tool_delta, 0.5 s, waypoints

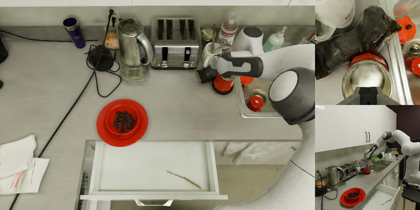R 350 825 593, 1 100 6, 98 0 -18, 0. Camera 1141, -1 89 45, 100 1 0

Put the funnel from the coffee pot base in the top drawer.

R503499520500494501500
